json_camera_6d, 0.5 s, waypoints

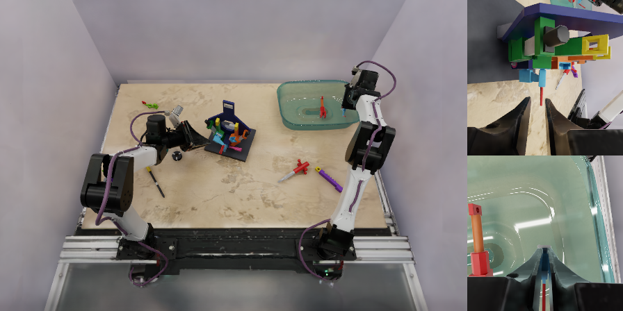R 486 -222 1144, 13 -24 96, 98 17 -9, 8. L -105 -53 984, 80 -25 54, 47 -27 -84, 18. Camera 954, 0 -48 -87
{"right": {"position": [0.486, -0.222, 1.144], "rotation": [0.139, -0.956, -0.257, 0.982, 0.166, -0.088], "gripper": 0.008}, "left": {"position": [-0.105, -0.053, 0.984], "rotation": [-0.356, -0.929, 0.102, 0.475, -0.274, -0.836], "gripper": 0.018}}

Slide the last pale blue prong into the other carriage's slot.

{"right": {"position": [0.478, -0.223, 1.093], "rotation": [0.161, -0.959, -0.234, 0.976, 0.189, -0.103], "gripper": 0.000}, "left": {"position": [-0.106, -0.053, 0.984], "rotation": [-0.356, -0.929, 0.101, 0.475, -0.273, -0.836], "gripper": 0.016}}
